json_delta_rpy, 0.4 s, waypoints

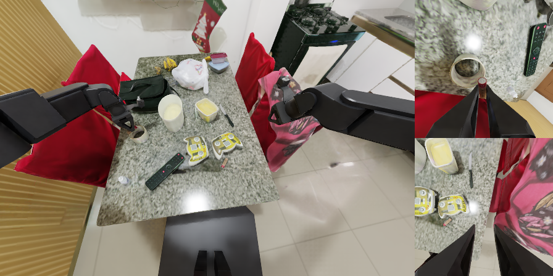R 539 -218 218, 39 14 -91, 34 -94 1, 34. L 558 375 104, -22 -16 -96, -76 -59 27, 13. Base. Camera 218 24 594, 52 1 -86, 2 -100 0

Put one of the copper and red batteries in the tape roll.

{"right": {"position": {"x": 0.0, "y": 0.0, "z": -0.1}, "rotation": {"roll": -0.1, "pitch": -0.1, "yaw": 0.1}, "grip": 0.36}, "left": {"position": {"x": 9.5, "y": 2.5, "z": -9.3}, "rotation": {"roll": -0.4, "pitch": 0.4, "yaw": 2.4}, "grip": 0.00}}
